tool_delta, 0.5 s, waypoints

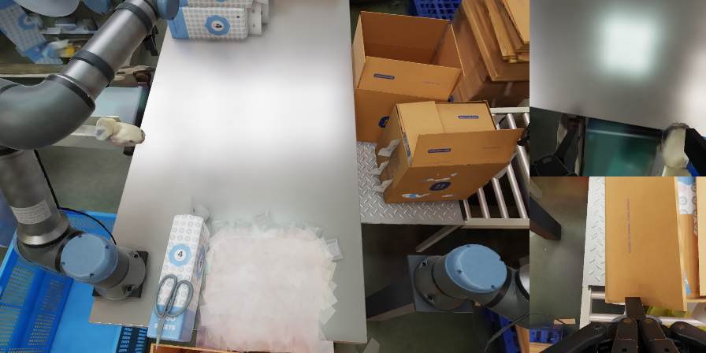R 827 990 610, -33 94 -1, -2 0 100, 1. L -350 820 871, 0 100 0, 13 0 -99, 88. Camera 1415, -1 90 44, 100 1 0

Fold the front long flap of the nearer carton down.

R509520519501478500499 L500500500
